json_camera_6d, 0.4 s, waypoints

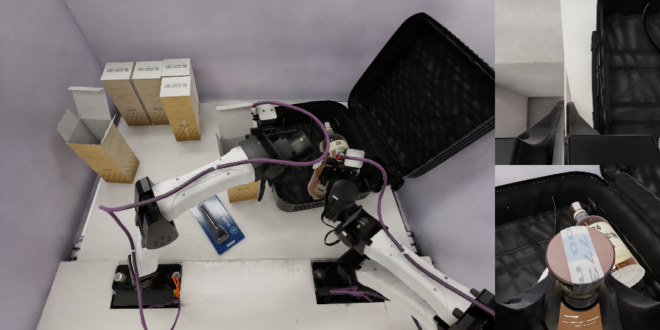R 263 -9 743, 24 -80 55, 97 19 -15, 33. L 28 -52 722, -19 -50 85, 98 -17 12, 3. Camera 852, 1 -52 -85
{"right": {"position": [0.263, -0.009, 0.743], "rotation": [-0.013, -0.571, -0.821, 0.970, 0.191, -0.149], "gripper": 0.033}, "left": {"position": [0.028, -0.052, 0.722], "rotation": [-0.081, -0.850, -0.520, 0.978, -0.169, 0.123], "gripper": 0.003}}

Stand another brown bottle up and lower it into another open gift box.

{"right": {"position": [0.258, -0.018, 0.732], "rotation": [0.058, -0.511, -0.858, 0.972, 0.226, -0.069], "gripper": 0.000}, "left": {"position": [0.028, -0.052, 0.722], "rotation": [-0.080, -0.855, -0.512, 0.979, -0.165, 0.122], "gripper": 0.000}}
